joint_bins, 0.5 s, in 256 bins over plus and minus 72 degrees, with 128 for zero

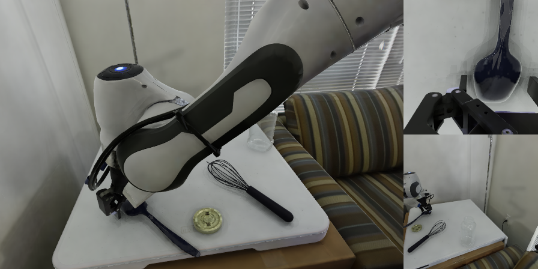R joints 15 77 17 -55 -29 140 28, 740 333 13, 21 3 -98, -15 99 0, 75. Camera 323 462 433, 66 -57 -50, -67 -75 -3

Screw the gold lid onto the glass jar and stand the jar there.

118 103 134 96 126 129 113 220
